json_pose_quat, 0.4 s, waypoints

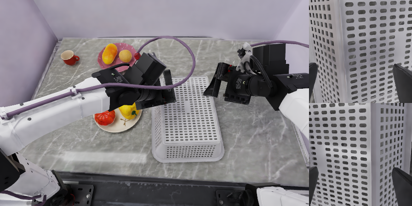R 318 -208 162, 55 36 -75, 3 -91 -42, 85. L 298 -19 150, 53 -33 -78, 2 -92 40, 85. Camera -12 -25 680, 49 5 -87, 4 -100 -3
{"right": {"position": [0.318, -0.208, 0.162], "rotation": [0.210, -0.934, 0.048, -0.286], "gripper": 0.085}, "left": {"position": [0.298, -0.019, 0.150], "rotation": [0.196, 0.941, 0.064, 0.268], "gripper": 0.085}}

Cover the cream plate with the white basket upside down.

{"right": {"position": [0.311, -0.205, 0.166], "rotation": [0.224, -0.933, 0.041, -0.279], "gripper": 0.086}, "left": {"position": [0.300, -0.022, 0.167], "rotation": [0.206, 0.929, 0.096, 0.293], "gripper": 0.086}}
